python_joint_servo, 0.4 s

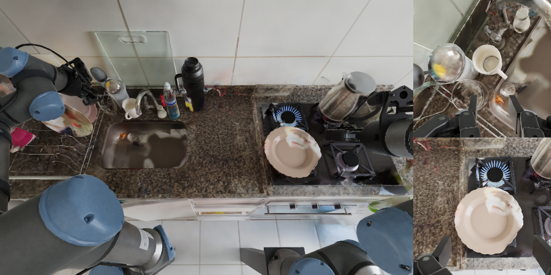R joints -73 -53 -112 -76 82 15, 370 -372 424, 50 1 -87, -1 -100 -1, 88. L joints -57 -100 -93 -63 69 90, 636 452 277, 39 -17 -90, -82 -52 -25, 36. Camera 114 6 915, 45 0 -89, 0 -100 0
right.servo_j([-1.278, -0.923, -1.947, -1.332, 1.435, 0.257])
right.gripper.move(0.088)
left.servo_j([-0.989, -1.741, -1.630, -1.093, 1.201, 1.569])
left.gripper.move(0.036)

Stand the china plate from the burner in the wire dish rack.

left.servo_j([-1.073, -1.590, -1.919, -0.887, 0.971, 1.119])
left.gripper.move(0.037)
